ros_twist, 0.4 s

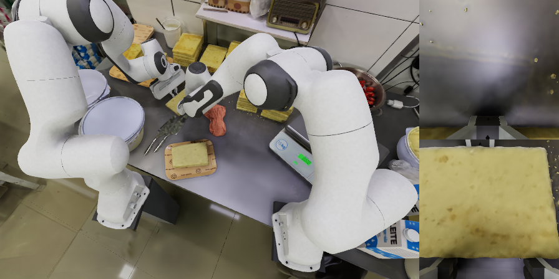R 468 175 12, 9 18 -98, 86 -51 -1, 59. L 524 290 13, -19 -32 -93, 86 -51 -1, 0. Camera -124 -42 802, 46 10 -88, 19 -98 -2

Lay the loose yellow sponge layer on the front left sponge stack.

right_twist: {linear: {x: 0.003, y: 0.003, z: 0.000}, angular: {x: 0.00, y: 0.00, z: 0.00}}
right_gripper: {position: 0.062}
left_twist: {linear: {x: -0.001, y: -0.003, z: 0.002}, angular: {x: 0.00, y: 0.00, z: 0.00}}
left_gripper: {position: 0.000}
